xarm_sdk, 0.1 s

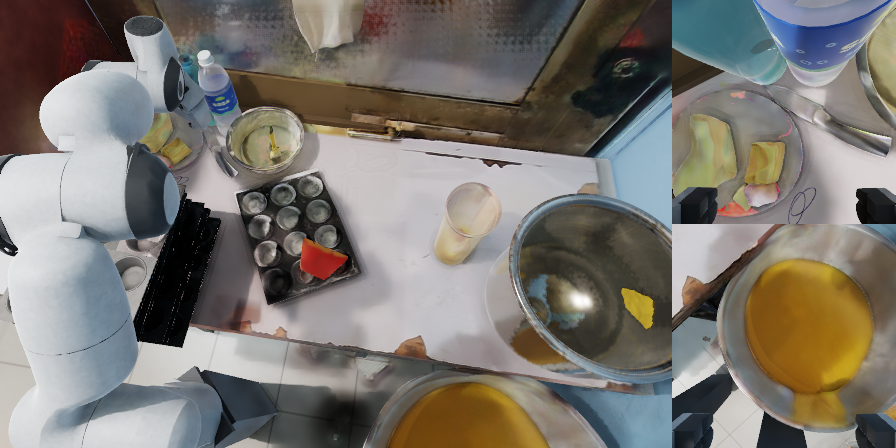R 330 -216 316, 0 -2 -100, 1 -100 2, 78. L 368 830 182, -7 15 -99, 34 -93 -16, 78. Camera 274 45 966, 26 33 -91, 79 -62 0
right.set_servo_cartesian([330.4, -216.0, 315.9, 179.0, 0.0, 0.8])
right.set_gripper_position(850)
left.set_servo_cartesian([367.5, 830.3, 181.6, -170.6, 0.7, 20.1])
left.set_gripper_position(850)

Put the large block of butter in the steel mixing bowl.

left.set_servo_cartesian([349.1, 878.1, 163.1, -168.6, 0.2, 19.7])
